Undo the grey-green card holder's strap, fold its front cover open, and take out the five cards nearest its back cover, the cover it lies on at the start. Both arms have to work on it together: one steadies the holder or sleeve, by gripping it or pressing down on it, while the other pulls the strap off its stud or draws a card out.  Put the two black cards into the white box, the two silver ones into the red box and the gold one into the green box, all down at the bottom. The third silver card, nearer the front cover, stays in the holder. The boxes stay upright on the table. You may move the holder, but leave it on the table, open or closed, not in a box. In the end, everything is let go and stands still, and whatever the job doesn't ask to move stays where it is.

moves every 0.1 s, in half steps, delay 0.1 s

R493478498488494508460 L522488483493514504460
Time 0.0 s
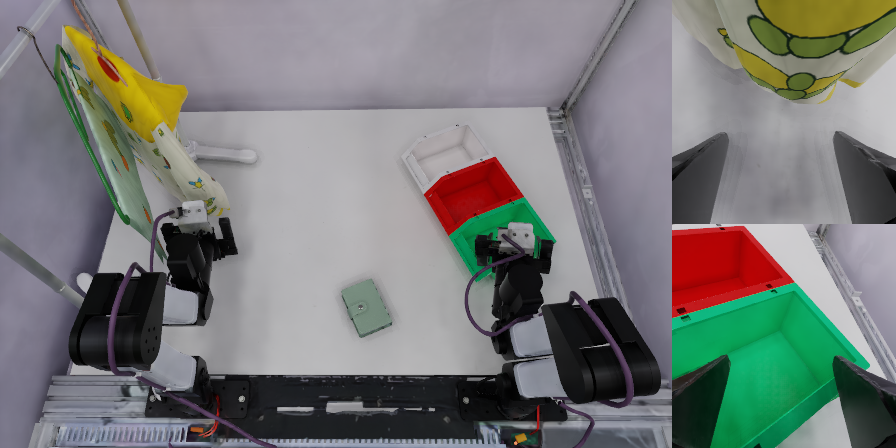C561 R587720362527508596593474476085 L419731374489530595599502511085

R488458495478488517460 L544474467485526507460
R488452495481488519460 L544472467487528506466
R479470492468484523460 L559470460484536509493
R467524483441476525460 L564494452472540511500
R469544483442478521473 L557508456470534512500
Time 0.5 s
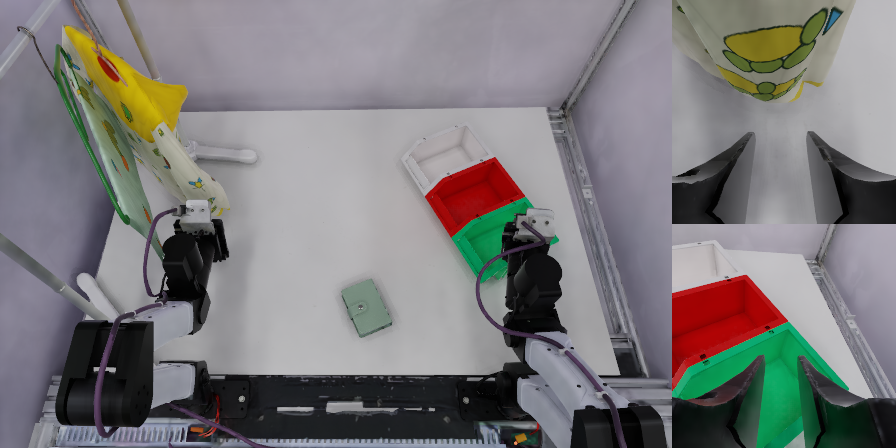C561 R587706362523509597596481479015 L425725370498532595600505500041

R464514474451478524500 L564488458474538510500
R455502470457478529500 L567478461475540512500
R460500475464480524500 L557480469478534509500
R458492474467482527500 L566474464480536511500
R454496467467480527500 L568480457478538511500
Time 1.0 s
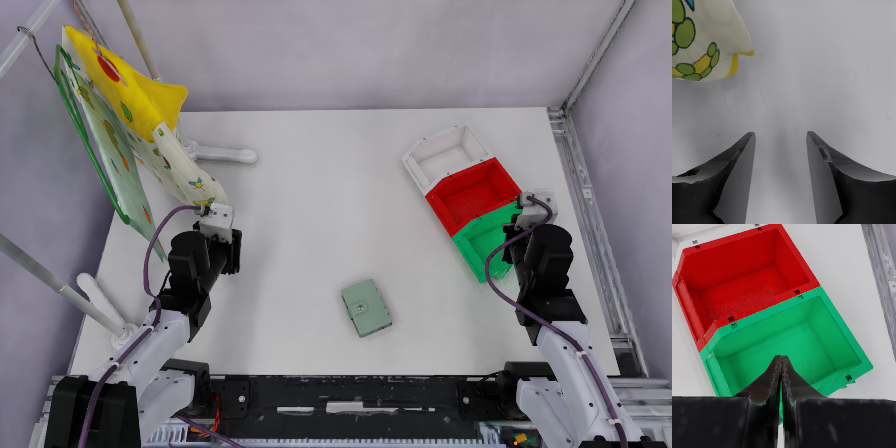C561 R582708360510538592599489494000 L436723362515546588597510478041

R457494470470482524500 L561484461480534511500
R455488470473482526500 L570478463484536509500
R452492469471482526500 L572480462483534507500
R455494470471484526500 L570482463483532507500
R452492469471484526500 L576478463485532507500
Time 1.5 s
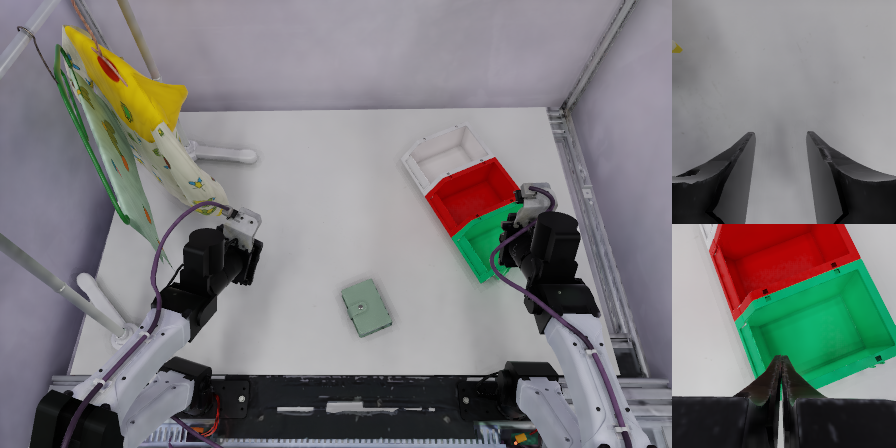C561 R575708355495554584600502504000 L448723354529558576590511457041

R450492468471484526500 L575480465486530509500
R452492467473484526500 L575484465486528509500
R450492468473484528500 L579488466484528509500
R449492466471482528500 L578488467484526509500
R447490467473482528500 L576486469485524507500
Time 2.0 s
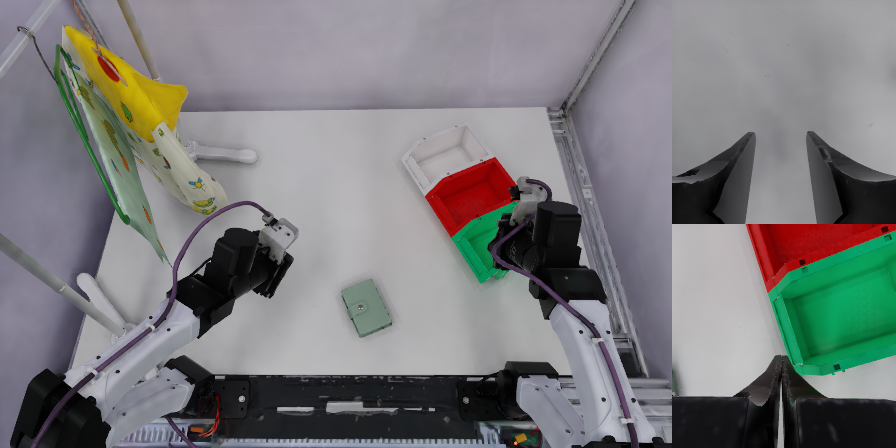C561 R568709350481566573598516511000 L464722345541567562577511437041

R445486467473482528500 L580486468485524507500
R445486465473482528500 L580486468485524505500
R445486465473482528500 L582488467485524505500
R442486464471480528500 L586488466485524505500
R440486463471480528500 L587488464483526506500
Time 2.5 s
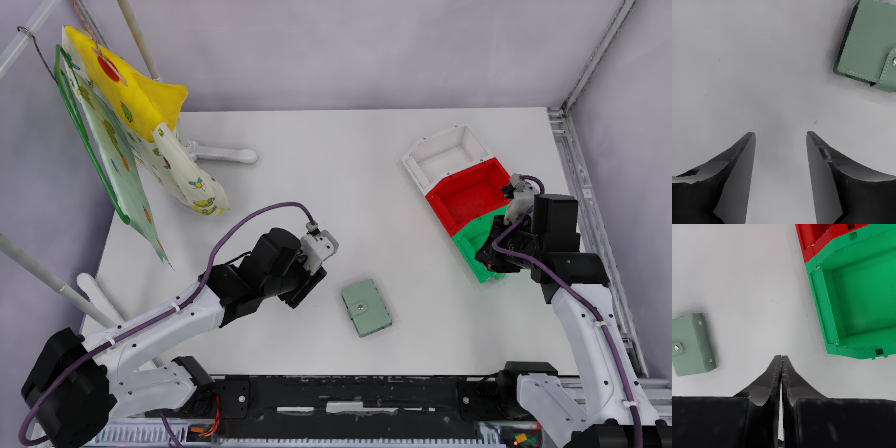C561 R561709345467573559594531514000 L479723338546576546562509422041

R442484462471480528500 L589486463482526504500
R442484464473482528500 L585486464482526504500
R447484465475484527500 L579488464484524501500
R450482470479484526500 L569488467484522501500
R455482472482486523500 L560488470485518500500
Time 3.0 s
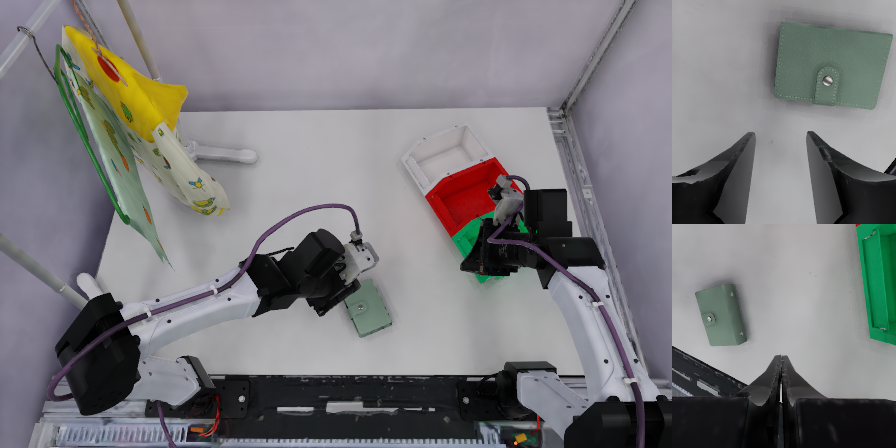C561 R553710340453577543588545516000 L494724331548582531548505412041

R462480479485488519500 L549486476487516500500
R464480478485488519500 L534486483491510499500
R464480480485488519500 L522486489492506496500
R464480480487488519500 L515486493494504496500
R464480480487490517500 L513484496496502495500
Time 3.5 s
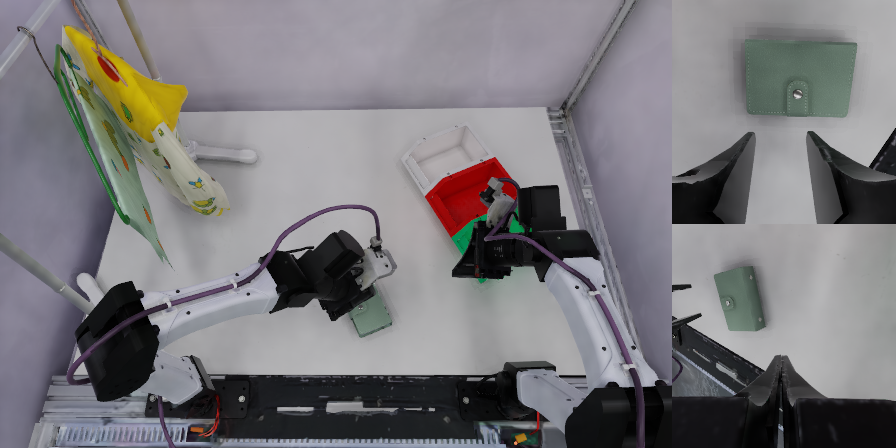C561 R549710336445576534583553515000 L499724328548584523541502409041

R467478481488490516500 L514484498496502495500
R467478483487490517500 L514484498
R469480483488490516500 L514484498
R474480485490492516500 L510490499
R479480488494494513500 L504498499
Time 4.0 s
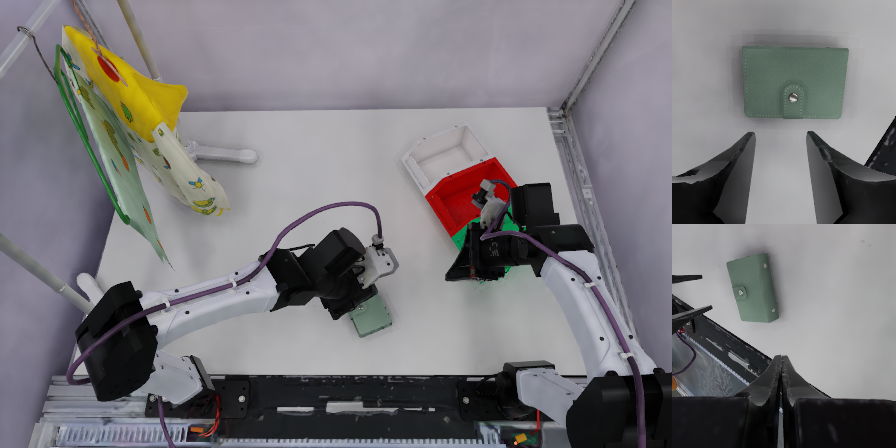C561 R545710334440575527580558515000 L501722328550584522541500409041

R482480491497496509500
R485482492497496509500
R486482494497496509500
R486482494499496509500
R488484495498496507500
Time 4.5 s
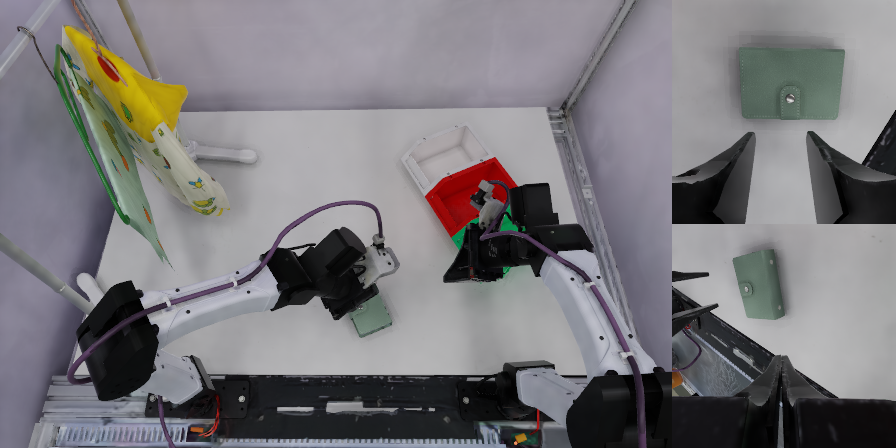C561 R544709333438574525578561514000 L501722327550584521540499409041

R491488497
R495494497
hold
hold
hold
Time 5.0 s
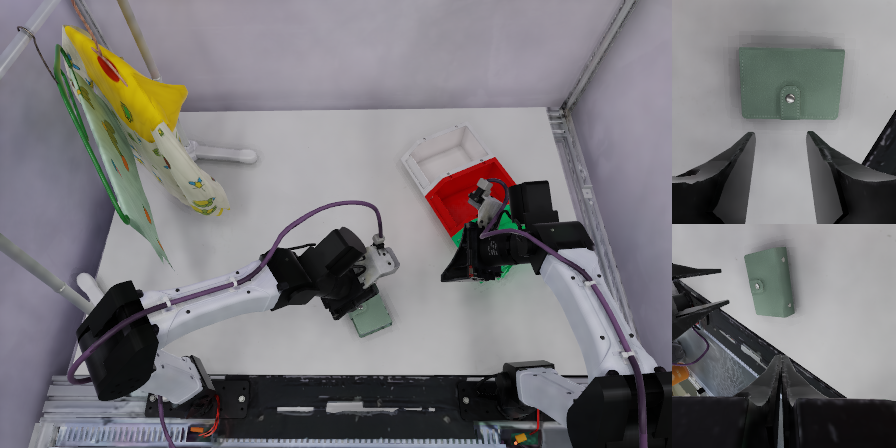C561 R543707333435573523576563515000 L501722327550584521540499409041

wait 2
L512518498500502500495
L522534497500504500495
L528544495
L528544495502504499500
L522534497
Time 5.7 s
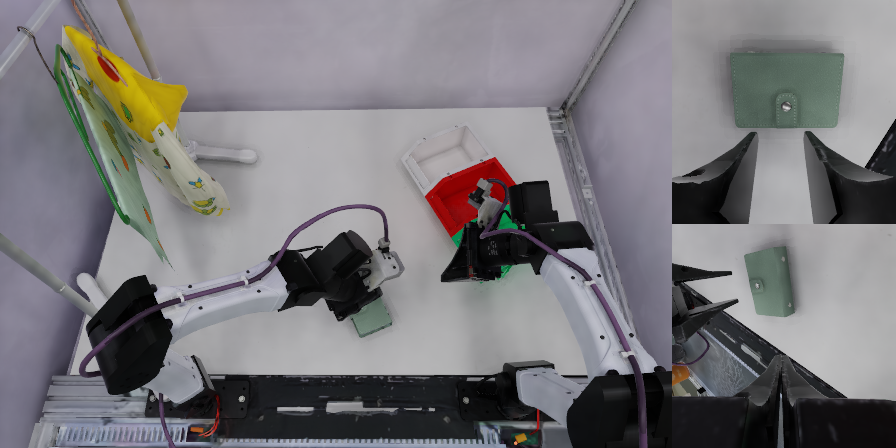C561 R543707333435573523576563515000 L504726327549585519539498408037

L513532500
L505534503
L500536500
L496538499
L496538499
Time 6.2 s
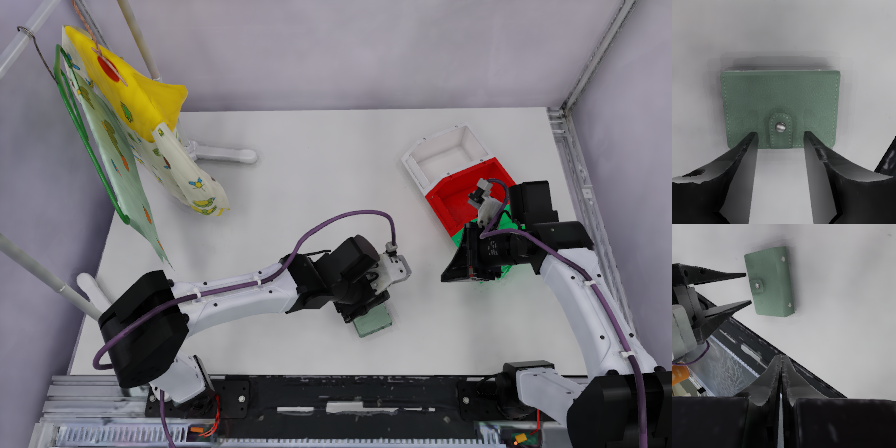C561 R543707333435573523576563515000 L507730327551584519538498407037

L496536499
L496532499
L493528498
L492522496
L491520497
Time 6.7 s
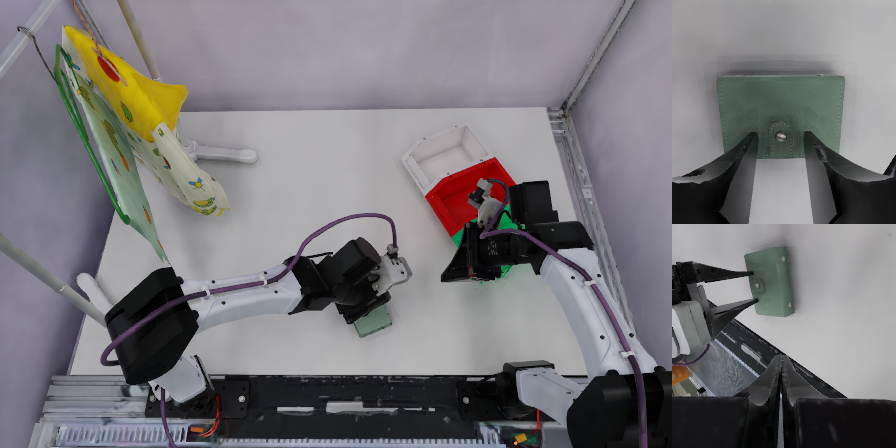C561 R543707333435573523576563515000 L508732327551583520538498407037

L490520495
L488520495
L488518495
L494510500
L498506501
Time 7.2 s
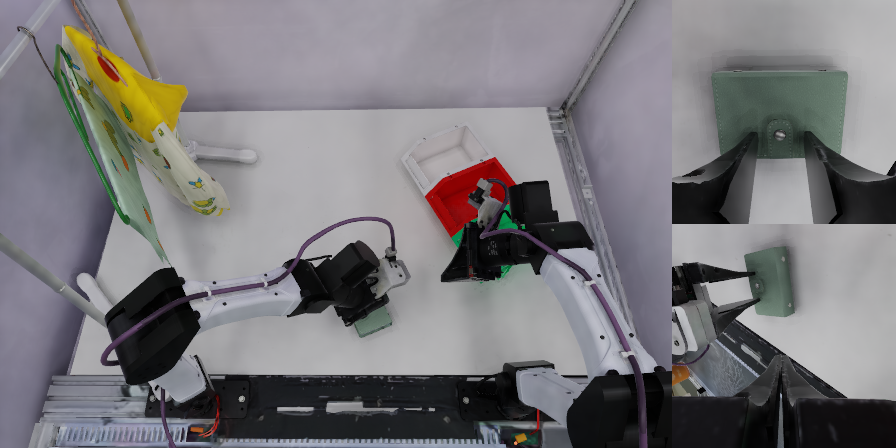C561 R543707333435573523576563515000 L507734327551584520538499408037

L498506501
L498506501
L496506501
L498506501
L498506501
L498506501
L498506501
L498506501
L498506501
L498506501500500500463
L498506501500500500463
L496506499501500502476
L496506499501500502481
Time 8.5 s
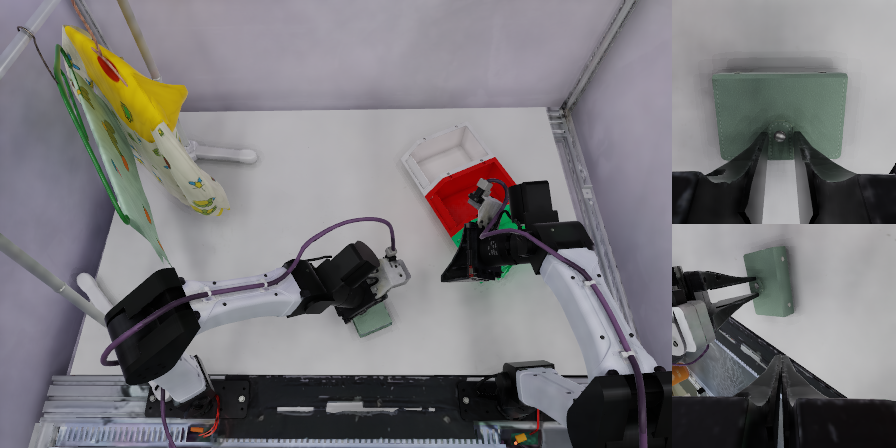C561 R543707333436573523576563515000 L507734327551583520538499408020

L496506499501500502481
L496506499501500502481
L496506499
L495506497
L495506497
L495506497
L495506497
L495506497
L495506497
L495506497
L495506497
L495506497
L495506497
L495506497
L495506497
L485486500499508503490
L476466504499514503490
L448462508501526502490
L423458508501540502490
R472510498493498504500 L421460509500542500490
R443520499483496507500 L435466502499542498490
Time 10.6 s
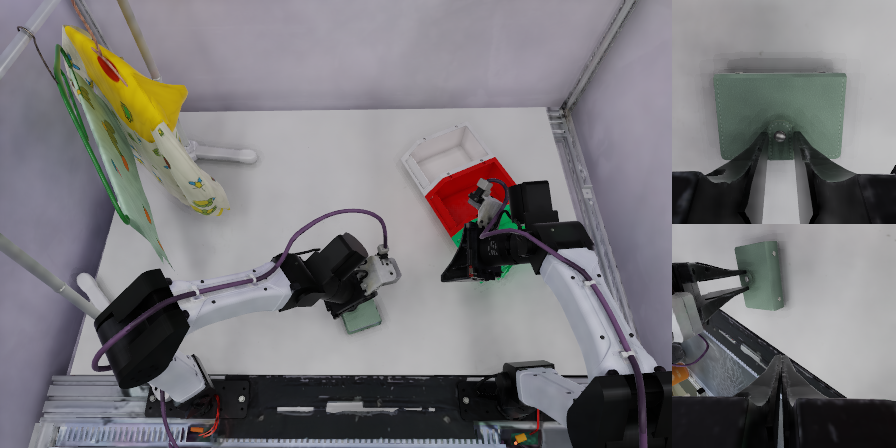C561 R542707333435573523576563515000 L500732329551585516531499405020

R426526499478496511500 L457476491499538496490
R418534499474498510500 L464482486499538496490
R416534502473502513500 L462484487498536494490
R436522504480502511500 L472478490498528494490
R434524504483504512500 L472478492500528494490
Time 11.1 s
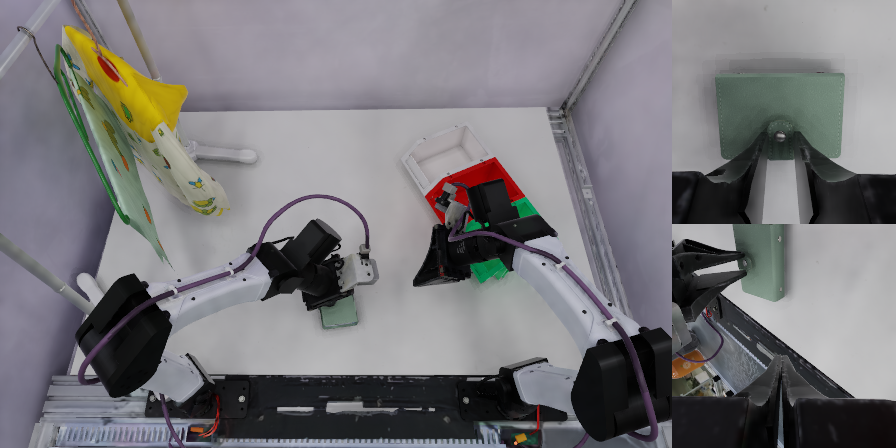C561 R528713332431572510573568511000 L491732330552585507516499401020

R429524502481502512500 L470480491500528494490
R439520499485502511500 L475480489498524492490
R434528498485500511500 L476488491498522492490
R431530501485502511500 L482496489498520492490
R441524500489500510500 L487494487498518492490
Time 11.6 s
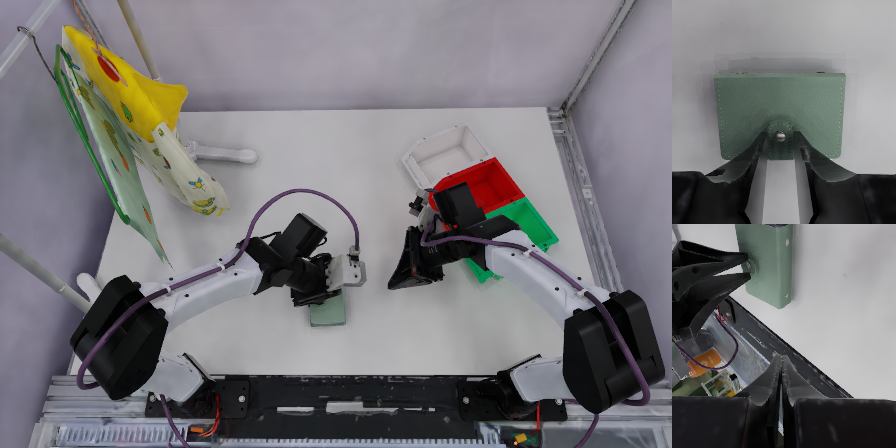C561 R517718333429570504570571505000 L486733331552585503506499400020

R441528498490500509500 L494490487498514492490
R448526500494502508500 L499484490498512492490
R445526499496502508500 L500484487498510492490
R460522500496502506500 L500484487496508493490
R470522503 L498488488496506493490
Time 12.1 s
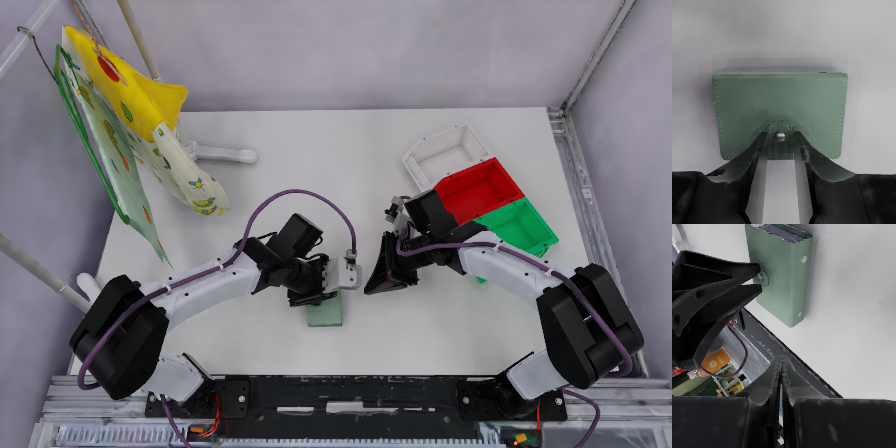C561 R506724332426568499568574502000 L485734331553585501502500400020

R477518505 L499492490496506495490
R475522502 L499494492498504494490
R479522499 L502496493
R483522499 L503496495
R485518500 L504498494
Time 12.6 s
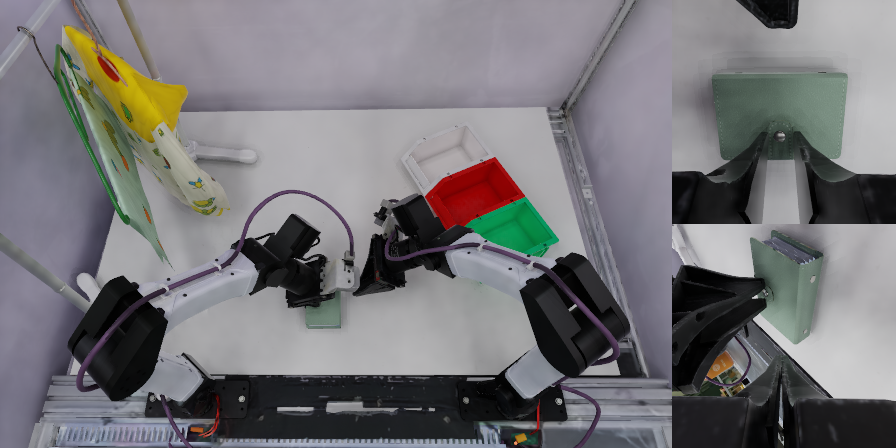C561 R501727332425566499566575501000 L485734330554584499500499400020

R485518499 L504500494
R487520498 L504500494
R489518497 L503500495
R495514497 L504500494
R499510498 L504500494
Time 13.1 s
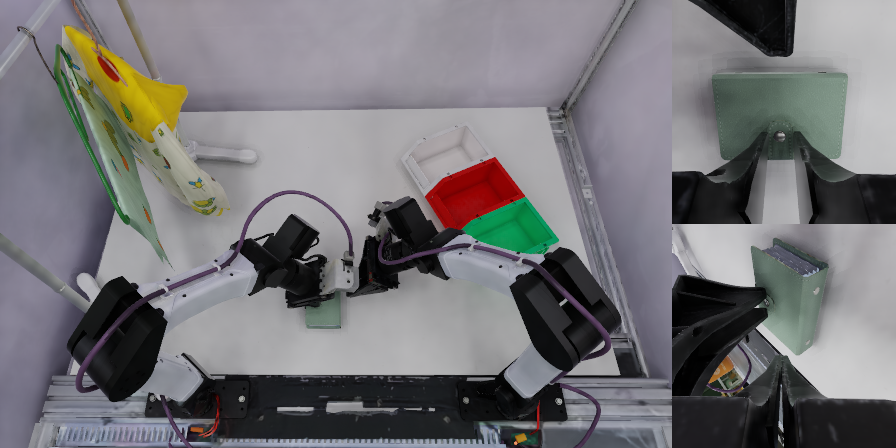C561 R498729333425566499566575501000 L485734330554584499500499400020

R503508497 L504500494
R503508497 L504500494
R503510497 L504500494
R503508497 L504500494
R501504497 L505500496
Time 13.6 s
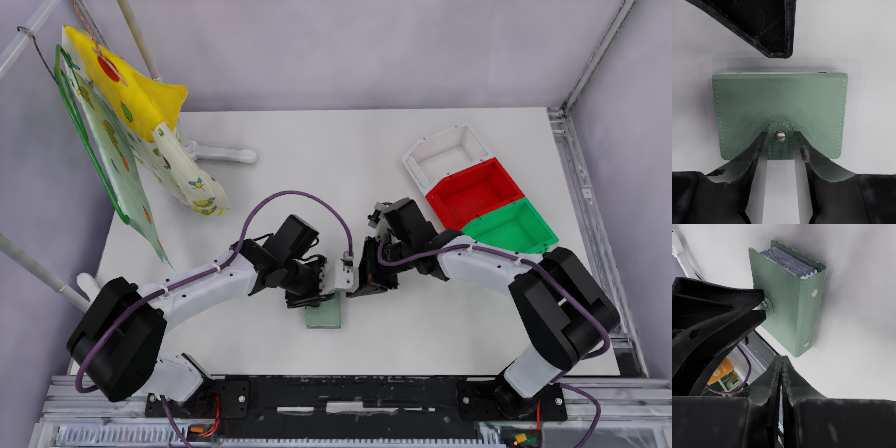C561 R498729333425566500566575501000 L485734330555584499500499400020

L503500497
L503500497
L503500497
L503500497
L503500497
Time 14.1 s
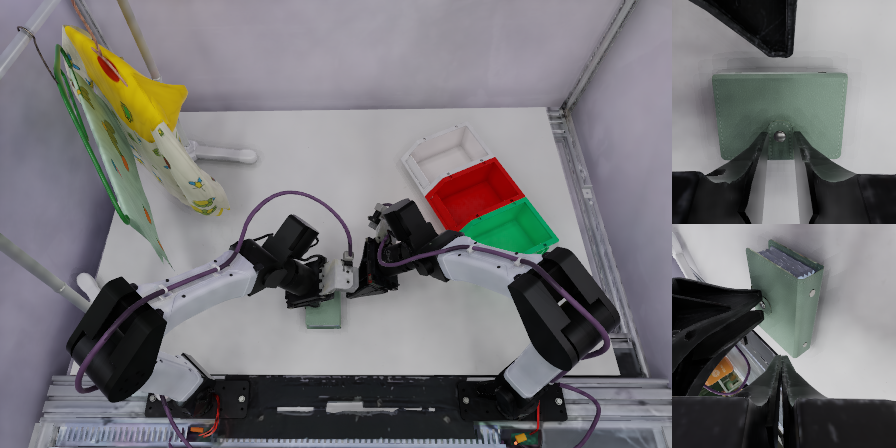C561 R498730332425567500567575500000 L485734330555584499500499400020

L503500497
R484506501 L503500497
R469512502 L503500497
R455518504
R452514509
R457500518505502503500 L497502503
R468492525506504506500 L497502505
